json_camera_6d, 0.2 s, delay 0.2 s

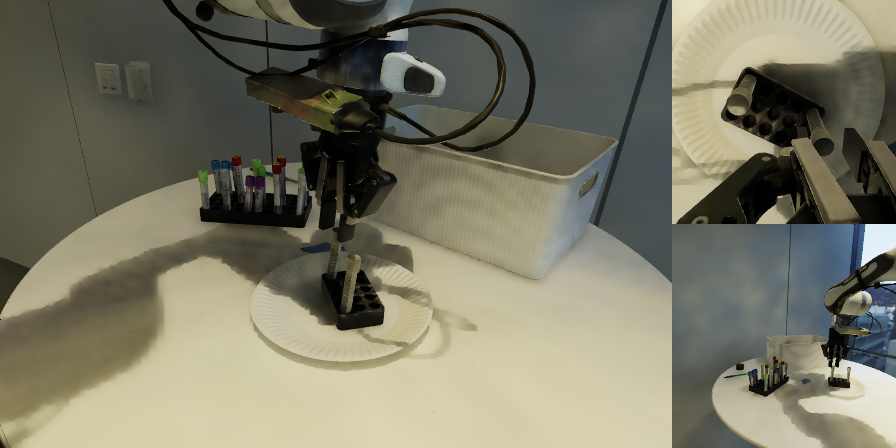R 1 2 556, -13 88 45, -67 -41 62, 30. Camera 346, 3 -90 -44
{"arm": {"position": [0.001, 0.002, 0.556], "rotation": [-0.734, 0.222, -0.642, -0.667, -0.410, 0.622], "gripper": 0.030}}

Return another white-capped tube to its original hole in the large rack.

{"arm": {"position": [0.002, 0.014, 0.564], "rotation": [-0.735, 0.213, -0.644, -0.666, -0.410, 0.624], "gripper": 0.030}}
